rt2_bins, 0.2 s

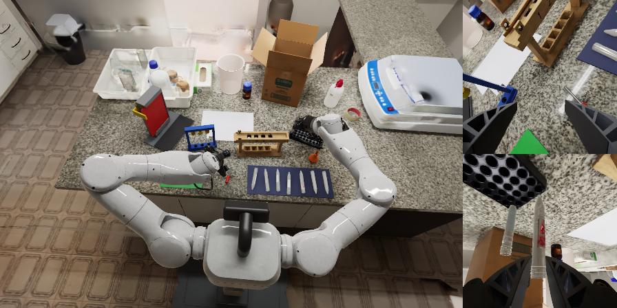R 661 -243 150, 68 37 -64, -48 88 0, 16. L 408 110 135, 63 -17 -76, -68 -60 -42, 70. Camera -166 30 1079, 54 3 -84, 8 -100 1

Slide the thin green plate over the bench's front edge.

0 128 128 127 128 129 128 255 130 138 123 143 129 102 55
